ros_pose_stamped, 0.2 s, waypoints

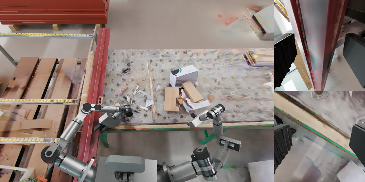R 351 -454 117, 24 2 -97, 60 -79 13, 72. L 268 254 49, -45 71 -55, 4 -60 -80, 58. Camera -106 -36 1238, 53 1 -85, 5 -100 2
right_pose: {position: {x: 0.3508, y: -0.4543, z: 0.1169}, orientation: {x: 0.940, y: 0.320, z: 0.117, w: 0.030}}
right_gripper: {position: 0.0720}
left_pose: {position: {x: 0.2676, y: 0.2536, z: 0.0486}, orientation: {x: -0.871, y: -0.123, z: 0.197, w: 0.433}}
left_gripper: {position: 0.0581}

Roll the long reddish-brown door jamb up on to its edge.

right_pose: {position: {x: 0.3508, y: -0.4545, z: 0.1168}, orientation: {x: 0.940, y: 0.320, z: 0.117, w: 0.030}}
left_pose: {position: {x: 0.2646, y: 0.2605, z: 0.0395}, orientation: {x: -0.858, y: -0.137, z: 0.214, w: 0.447}}
left_gripper: {position: 0.0578}
